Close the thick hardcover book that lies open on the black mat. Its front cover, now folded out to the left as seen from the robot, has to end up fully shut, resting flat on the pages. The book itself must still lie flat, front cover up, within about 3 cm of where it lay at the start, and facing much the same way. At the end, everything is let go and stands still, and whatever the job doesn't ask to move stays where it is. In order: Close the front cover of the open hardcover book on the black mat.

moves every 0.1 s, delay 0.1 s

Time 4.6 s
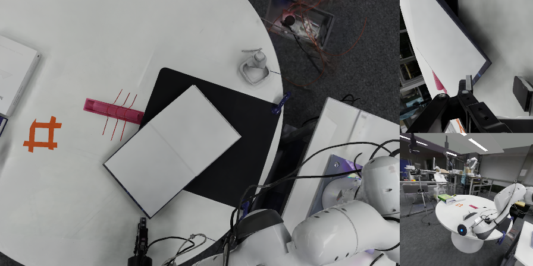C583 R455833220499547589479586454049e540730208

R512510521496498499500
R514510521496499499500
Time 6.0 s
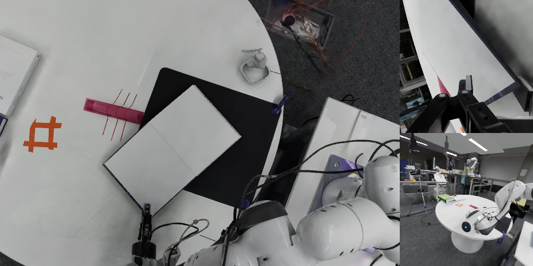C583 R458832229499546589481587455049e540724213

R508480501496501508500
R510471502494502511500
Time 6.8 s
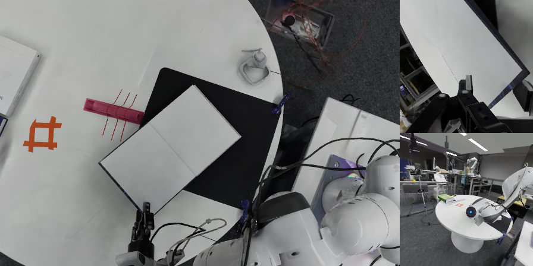C583 R459811232498558582454572448049e549702220

R555452531465519514500
R559461533464517512500
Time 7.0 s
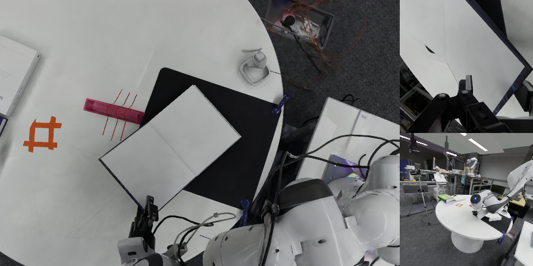C583 R462803236500570572443559443049e556692226

R561467533463515510500
R562474534463512509500
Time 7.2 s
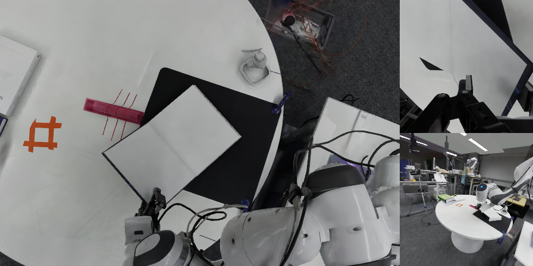C583 R467797242502581558435545439049e566682232

R562478535462510508500
R562484536462507509500
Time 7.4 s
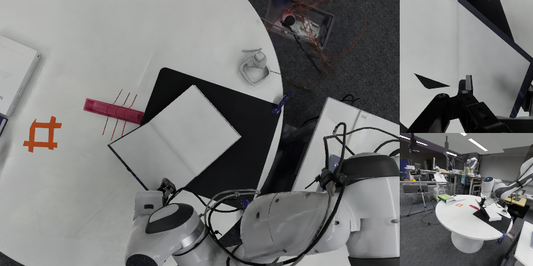C583 R474793247503591541429531436049e576676235

R561489538463505509500
R560495542464503511500
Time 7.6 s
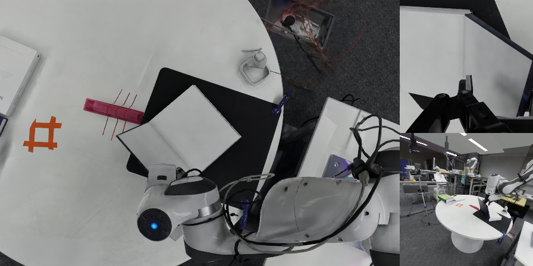C583 R481790253502598521427516434050e585671237

R559500544465501513500
R558509546467500516500
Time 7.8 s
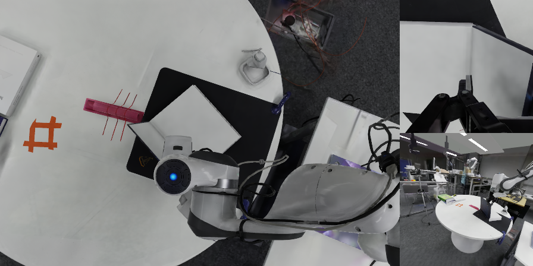C583 R488789259499600501426500433049e592669238

R558516548468499518500
R555526548470499520500
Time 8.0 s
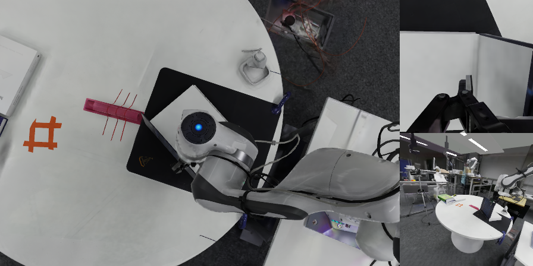C583 R496790266493598482427483434049e596668239

R554534545471498519500
R548544540472498519500
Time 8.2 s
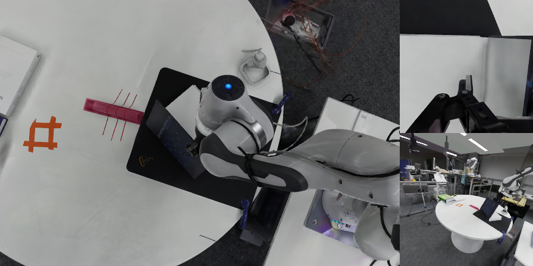C583 R504794274484593467430465437049e598668242

R541552536473498518500
R531557529478498516500
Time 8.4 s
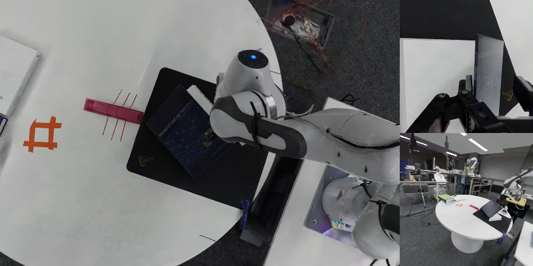C583 R512799280477585454436451441050e596669248

R520558525481499513500
R509551518486500510500
